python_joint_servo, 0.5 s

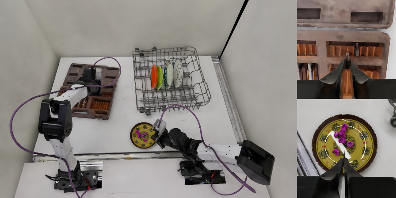R joints 54 55 4 26 1 1, 166 -82 63, 55 73 -41, 80 -60 0, 2. L joints -12 114 79 -19 -3 -3, 467 214 65, 58 -8 -81, -13 -99 0, 10. Camera -166 -9 984, 52 -7 -85, -10 -99 2
right.servo_j([0.948, 0.956, 0.078, 0.446, 0.022, 0.011])
right.gripper.move(0.002)
left.servo_j([-0.210, 1.987, 1.371, -0.332, -0.047, -0.057])
left.gripper.move(0.010)

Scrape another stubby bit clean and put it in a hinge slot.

right.servo_j([0.945, 0.950, 0.079, 0.444, 0.022, 0.006])
right.gripper.move(0.000)
left.servo_j([-0.201, 2.013, 1.409, -0.320, -0.026, -0.041])
left.gripper.move(0.000)
